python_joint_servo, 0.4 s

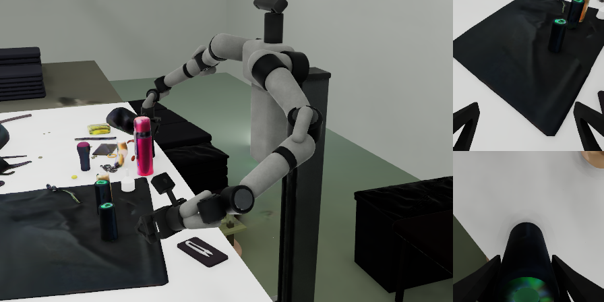R joints -11 72 -17 -49 1 -22 -63, 331 -628 94, 9 15 -98, 87 -50 0, 47. L joints -8 66 -9 -74 44 -16 -73, 518 393 219, 45 -78 -43, -87 -50 0, 89. Torso joints 700. Base. Camera 730 1532 824, -31 -89 -34, -94 33 0
right.servo_j([-0.184, 1.264, -0.301, -0.862, 0.019, -0.385, -1.097])
right.gripper.move(0.047)
left.servo_j([-0.145, 1.155, -0.155, -1.289, 0.774, -0.273, -1.271])
left.gripper.move(0.089)
torso.move(0.700)
base.move(0.000, 0.000, 0.000)

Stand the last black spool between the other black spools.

right.servo_j([-0.200, 1.346, -0.427, -0.949, 0.129, -0.364, -1.074])
right.gripper.move(0.029)
left.gripper.move(0.090)
